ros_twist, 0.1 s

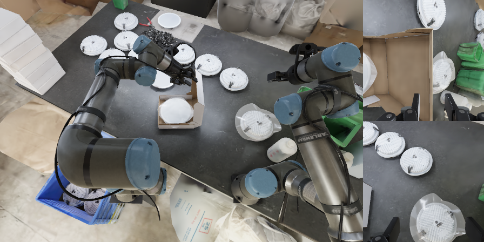R 378 -368 421, 49 -1 -87, -1 -100 1, 88. L 453 -9 305, 3 -71 -71, 4 -70 71, 38. Camera -149 45 1041, 46 -1 -89, 2 -100 2

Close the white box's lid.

right_twist: {linear: {x: 0.000, y: 0.000, z: 0.000}, angular: {x: 0.00, y: 0.00, z: 0.00}}
right_gripper: {position: 0.088}
left_twist: {linear: {x: 0.004, y: -0.082, z: -0.083}, angular: {x: 0.00, y: 0.00, z: 0.00}}
left_gripper: {position: 0.038}
